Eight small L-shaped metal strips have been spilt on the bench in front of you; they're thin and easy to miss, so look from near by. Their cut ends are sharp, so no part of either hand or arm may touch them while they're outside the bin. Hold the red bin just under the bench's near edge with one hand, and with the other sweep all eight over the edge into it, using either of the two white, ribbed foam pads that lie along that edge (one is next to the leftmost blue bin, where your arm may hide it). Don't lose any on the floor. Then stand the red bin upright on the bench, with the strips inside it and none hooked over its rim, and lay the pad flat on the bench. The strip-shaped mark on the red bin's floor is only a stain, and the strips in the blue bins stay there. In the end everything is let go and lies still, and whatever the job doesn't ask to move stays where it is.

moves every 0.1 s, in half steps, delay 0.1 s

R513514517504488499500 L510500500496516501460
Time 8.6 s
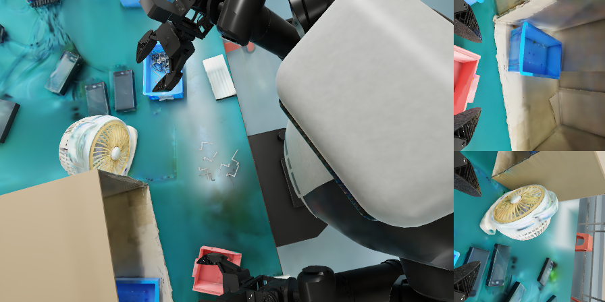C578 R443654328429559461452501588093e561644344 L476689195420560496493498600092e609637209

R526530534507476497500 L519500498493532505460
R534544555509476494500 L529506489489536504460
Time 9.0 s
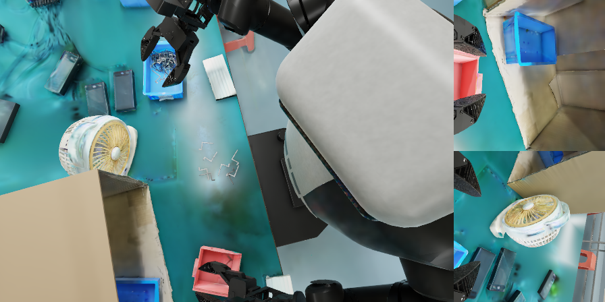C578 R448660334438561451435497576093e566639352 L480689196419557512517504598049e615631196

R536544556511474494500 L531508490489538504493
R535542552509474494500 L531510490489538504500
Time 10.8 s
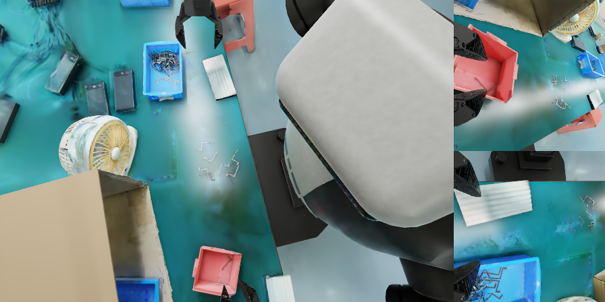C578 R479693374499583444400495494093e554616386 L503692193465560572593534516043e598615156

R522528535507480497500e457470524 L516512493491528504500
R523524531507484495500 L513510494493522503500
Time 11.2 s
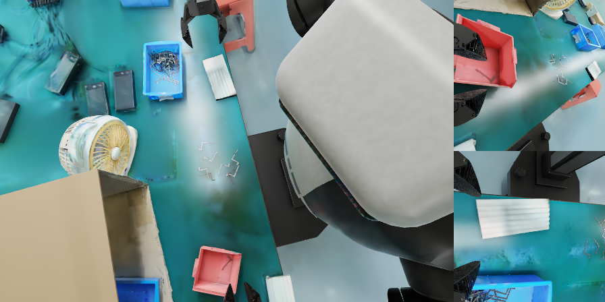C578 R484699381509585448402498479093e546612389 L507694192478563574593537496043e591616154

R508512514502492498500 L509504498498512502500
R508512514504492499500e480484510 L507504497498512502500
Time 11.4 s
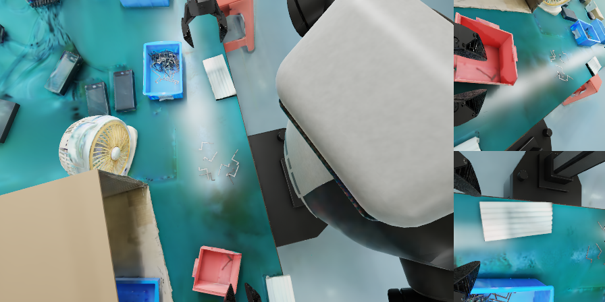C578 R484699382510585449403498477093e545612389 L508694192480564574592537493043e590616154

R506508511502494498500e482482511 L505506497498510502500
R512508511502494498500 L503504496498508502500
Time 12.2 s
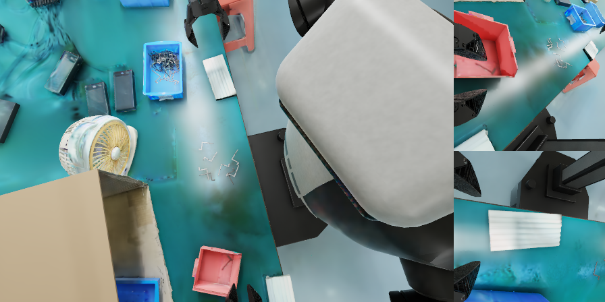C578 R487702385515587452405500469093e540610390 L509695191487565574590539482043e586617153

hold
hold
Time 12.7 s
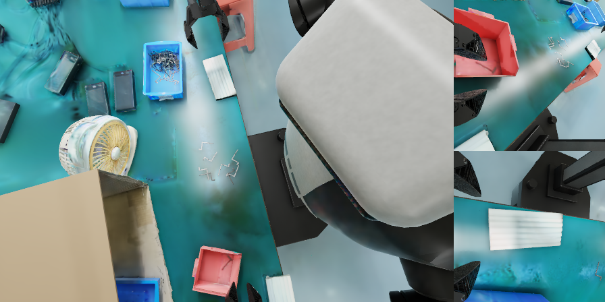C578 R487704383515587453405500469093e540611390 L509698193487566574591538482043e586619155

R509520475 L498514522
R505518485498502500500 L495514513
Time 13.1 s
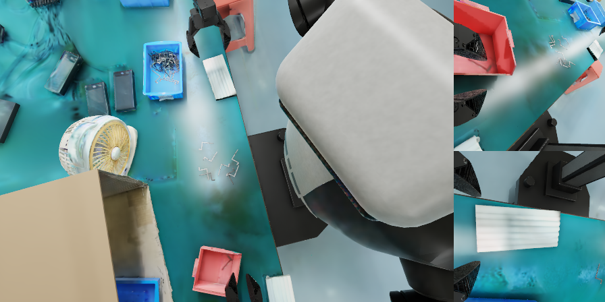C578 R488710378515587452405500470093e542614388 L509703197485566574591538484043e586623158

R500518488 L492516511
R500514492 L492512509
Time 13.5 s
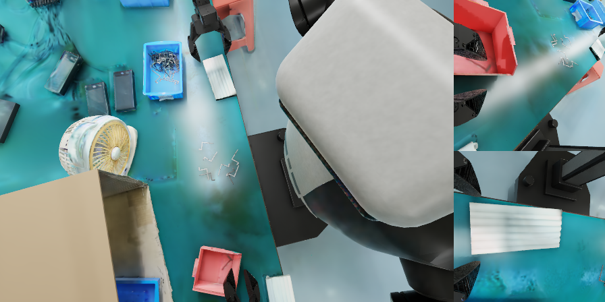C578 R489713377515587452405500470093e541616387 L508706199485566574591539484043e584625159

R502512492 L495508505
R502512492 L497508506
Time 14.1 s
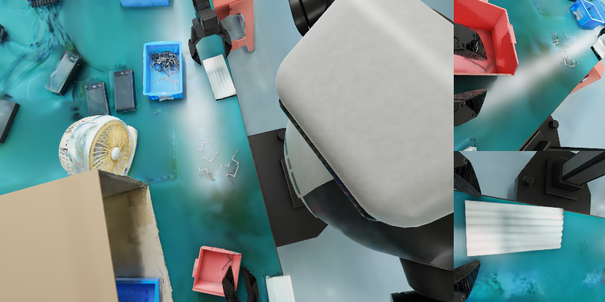C578 R489715376515586452405500470093e541617386 L507708200485566574591538484043e583626160

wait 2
R500504498
R500508498
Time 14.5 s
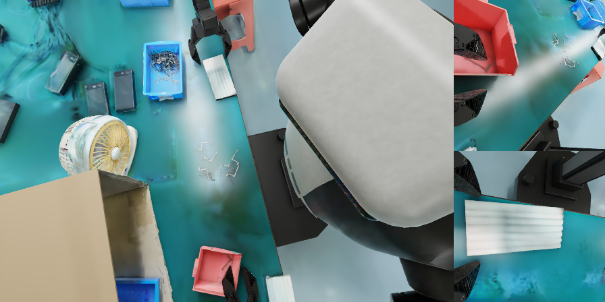C578 R489716376515586452405500470093e541617386 L507708200485565574591539484043e583626160

R500508500
R500508500
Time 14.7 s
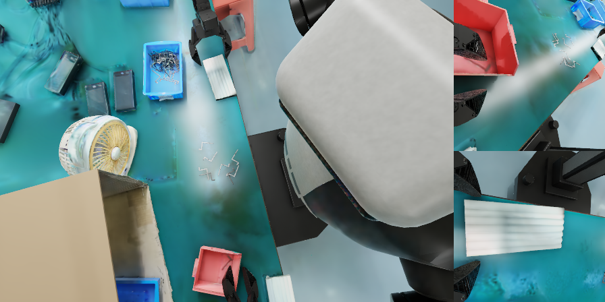C578 R489717375515586452405500470093e540618386 L507708200485565574591539484043e583626160

R500508500
R500508498
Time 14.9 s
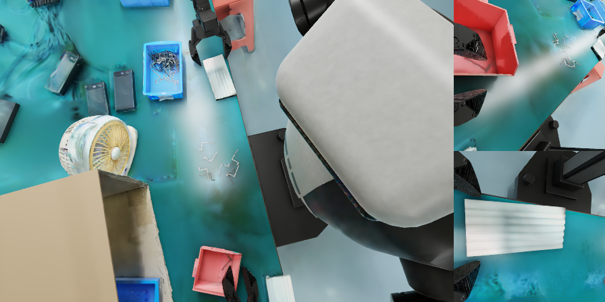C578 R489717376515586452405500470093e540618385 L507708200485565574591539484043e583626160

R498508500
R500500500
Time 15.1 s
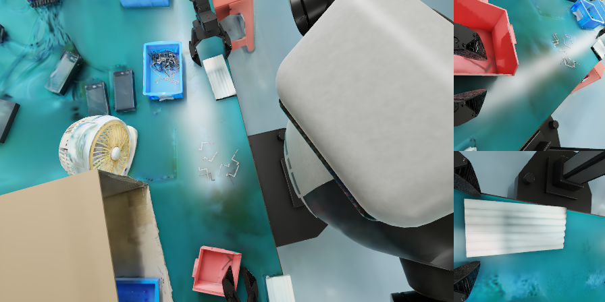C578 R489718375515586452405500470093e539618385 L507708200485565574591539484043e583626160

R500500500
R502498500
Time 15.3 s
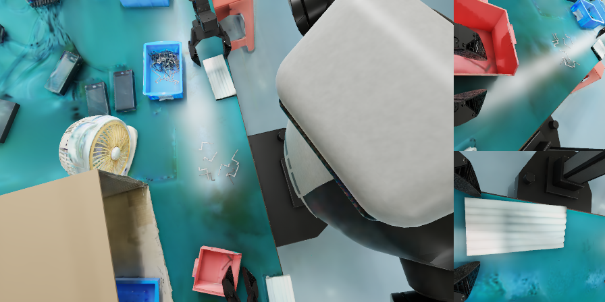C578 R489718375515586452405500470093e539618385 L507708200485565574591539484043e583626160

hold
hold
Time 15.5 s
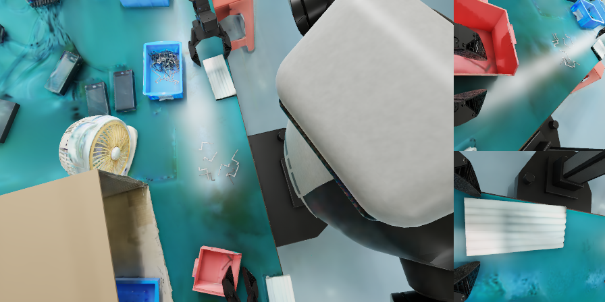C578 R489718375515586452405500470093e539618385 L507708200485565574591539484043e583626160

hold
hold
R500494500500500498495 L500500500500500500476
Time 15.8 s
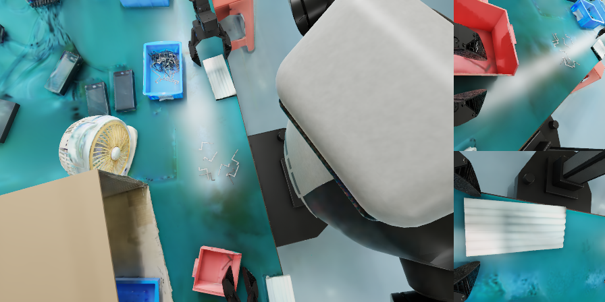C578 R489718375515586452405500470093e539618385 L507708200485565574591539484043e583626160

R502490500500500498495 L500500500500500500476
R502490500502498498496 L500498500500500500481
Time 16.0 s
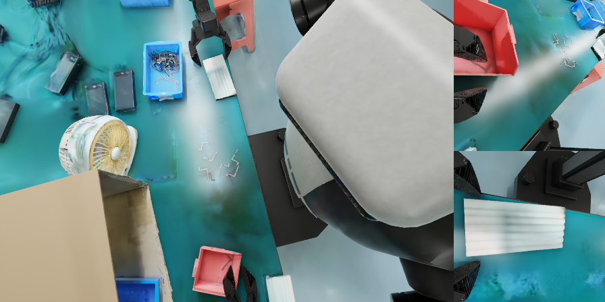C578 R489716375516586452405501470091e540618385 L507708200485565574591539484026e583626160

R504490501503498496500 L500498500500500500493
R502492500
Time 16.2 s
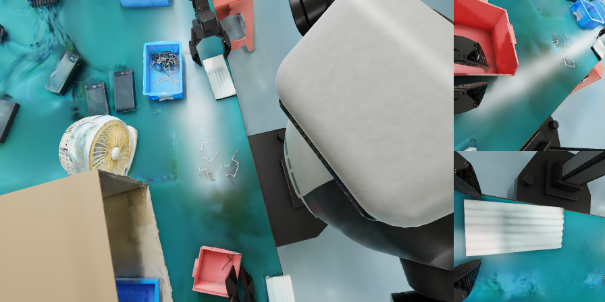C578 R489716375517587453405502469089e540617386 L507708200485565574591539484019e583626160

R500496500
hold
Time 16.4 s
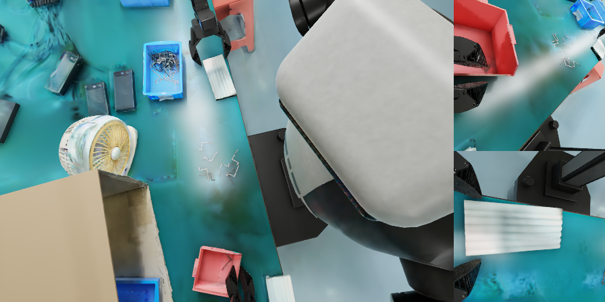C578 R489715375517587453405502469089e541617386 L507708200485565574591539484019e583626160

hold
hold
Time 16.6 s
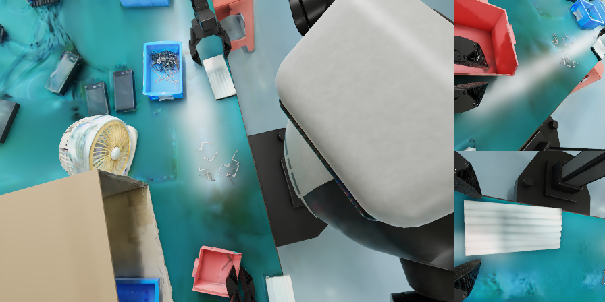C578 R489715375517587453405502469089e541617386 L507708200485565574591539484019e583626160

hold
R502500500500502498500 L500500498500500500481
L500500500500500500481
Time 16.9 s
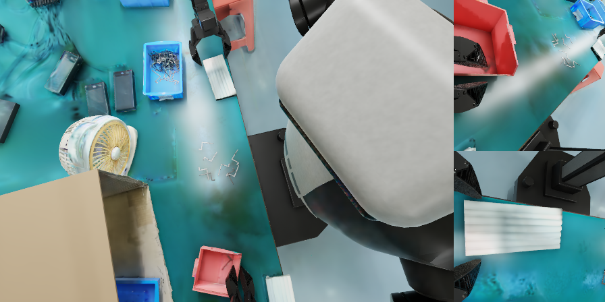C578 R489715375518587453405503470089e541617386 L507708200485565574591539484016e583626160

R502498500500500500461 L500498500500500500488
R500498500500500500461
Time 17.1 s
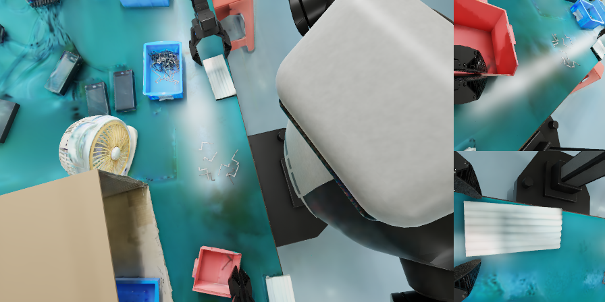C578 R489715375518587453405503470084e541617386 L507708200485565574591539484002e583626160

R500500500500502500467
R500502498500502500477
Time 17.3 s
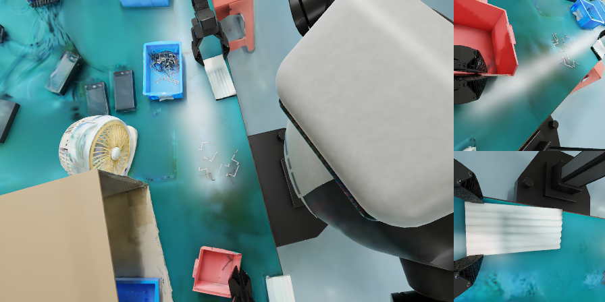C578 R489715376518587453405503470074e541616386 L507708200485565574591539484002e583626160

R500502498500500500477
R500500498500500500477
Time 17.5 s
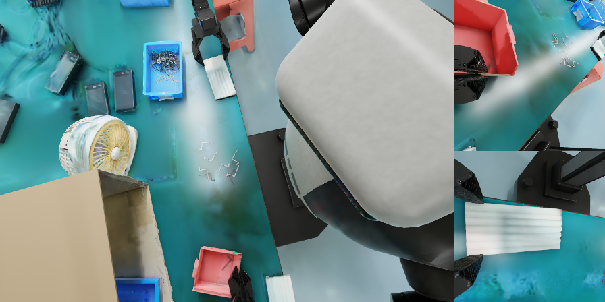C578 R489715376517587453405503470074e541616386 L507707200485565574591539484002e583626160

hold
hold
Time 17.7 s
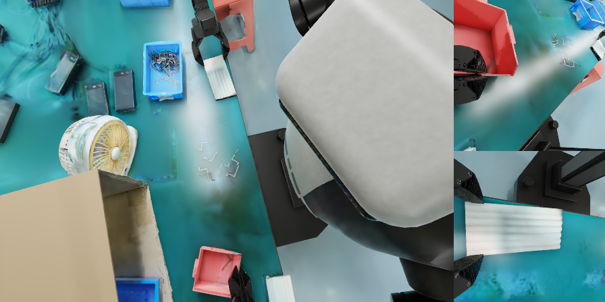C578 R489715375517587453405503470074e541616386 L507707200485565574591539484002e583626160

hold
hold
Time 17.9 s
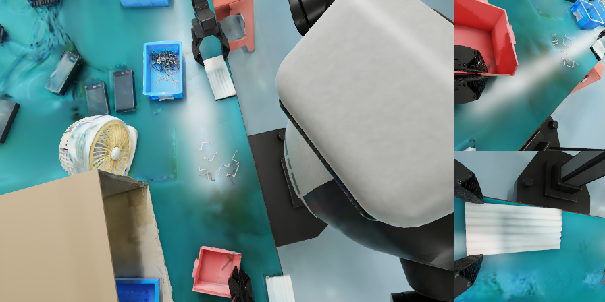C578 R489715375517587453405503470074e542616386 L507707200485565574591539484002e584626160

R502488488500506502490 L513474509500498500498
R505474476499510506490 L525450519500496500499
R507472475497508507490 L528446524500496500498
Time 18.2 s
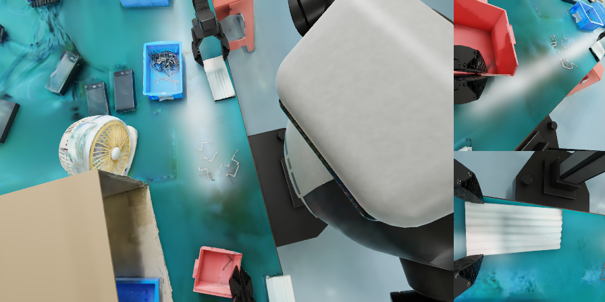C578 R489713374515587453404502473074e545616387 L508704201484565574591539486003e587624159

R509476473499508506490 L541464532500494500499
R506476469499510504490 L551474542500492500498
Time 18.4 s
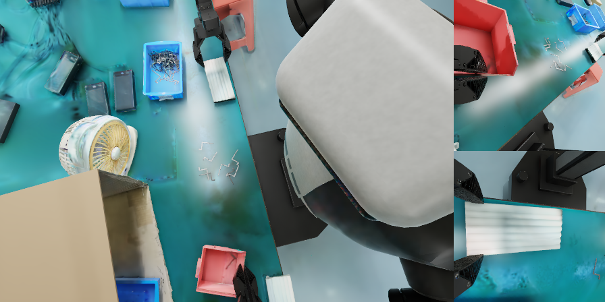C578 R490711371511587451403499476074e550614387 L511699204482565574591539488003e593620158

R506478471499506504490 L553484541500492498498
R501486472499506504490 L551490540500492500498
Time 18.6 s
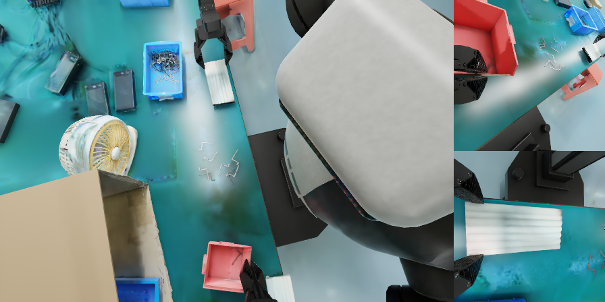C578 R490708367508587451402498480074e556614387 L517697209480565573592538491003e601615159

R500490467500506502490 L554500545500490500498
R503492464500506502490 L562500551500490498498
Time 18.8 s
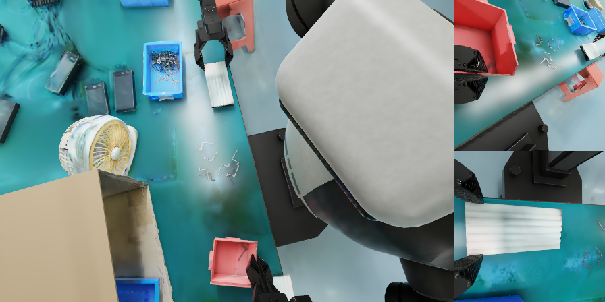C578 R491708364506587450402497483074e559614386 L522697213477566572592539494003e608613162

R500494478 L539500532500494498498
R500496478 L537498532502492500498
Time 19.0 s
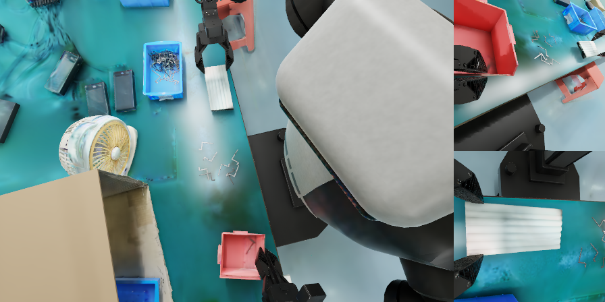C578 R491707361505587450401497484074e561614385 L527696217476566572593538496003e613612164

R497496471500504500490 L543500539500490502498
R499496461500506500490 L561502553502488498498
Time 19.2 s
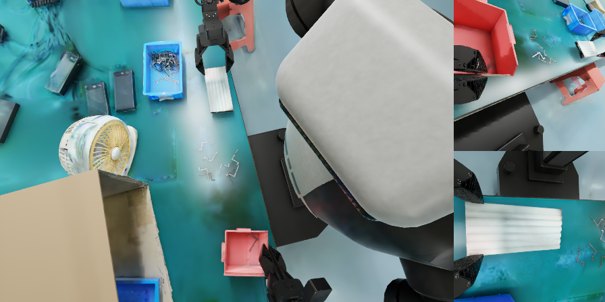C578 R490707359504587450401497486074e563614384 L531697220473566570592539499003e617610168

R503498474 L535500531502492500498
R501498474 L537500532500492500498
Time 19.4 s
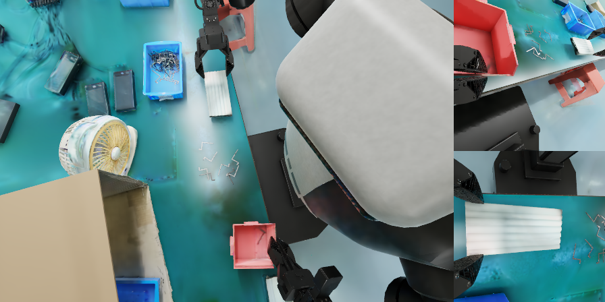C578 R491706355503587450401497487074e564615384 L535697224471565570592538502003e622608172

R500500469500504500490 L543500539500490500498
R502498460498506502490 L559500552502488498498
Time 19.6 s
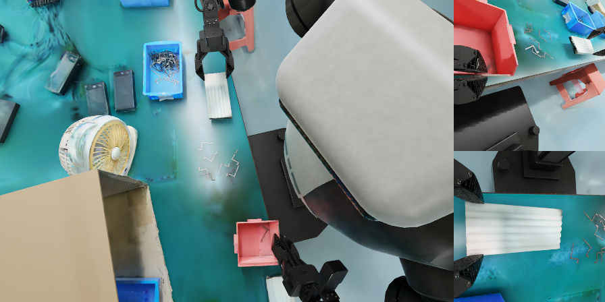C578 R490706353503587450401497489074e566616383 L539697228469566569592539505003e626606176

R503498472 L537500532500494498498
R503498474500502500490 L538498534502494498498
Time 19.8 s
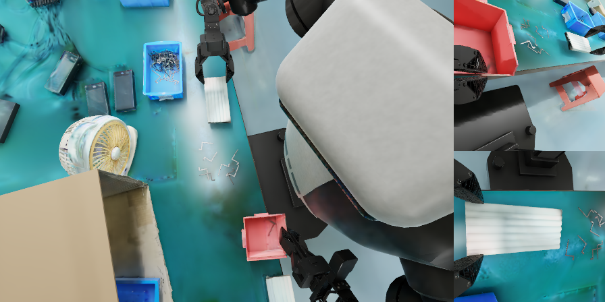C578 R491706349501586450401496490074e567616382 L544697231467566568592538507003e630603180

R500498469502504500490 L545500541500490500498
R502498458500504500490 L561502554502488498498
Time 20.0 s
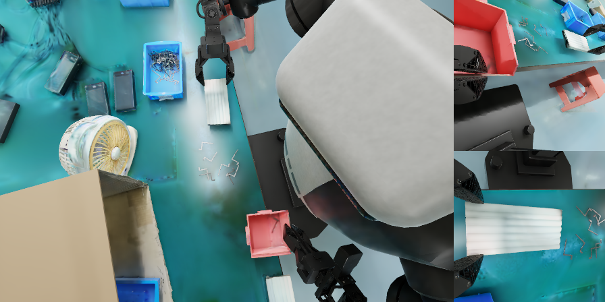C578 R490706347500587450400496492074e569617380 L548697234465566566592539510003e633601184

R501498472 L538498536502492498498
R499498473498502500490 L538498534502492498498
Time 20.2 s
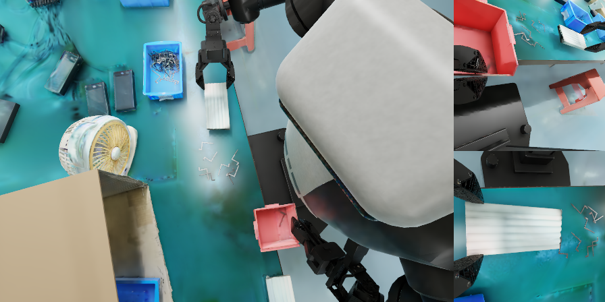C578 R491706344500587450400496493074e570617380 L551697238463566566591538512003e635598187

R498498469 L545500541500490500498
R498498459500504500490 L561502554502490498498
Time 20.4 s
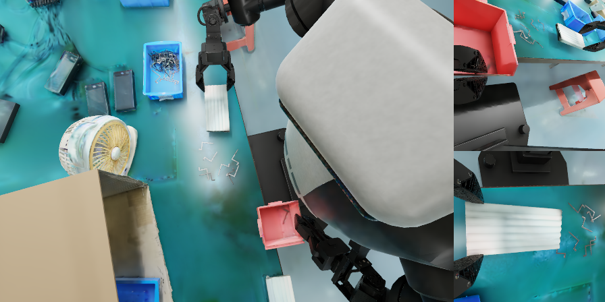C578 R491706342500587450400497494074e570618379 L555697241461566564591539515003e637596191

R497496473 L536498535502494500498
R489496471500502502490 L534514533502496498498
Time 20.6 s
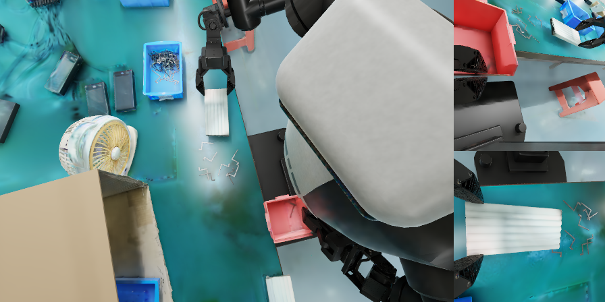C578 R491706339499587450400497496074e571619378 L560697245459566564590539518003e640592195

R480498468500504502490 L541530541500494500498
R482498466 L539526538
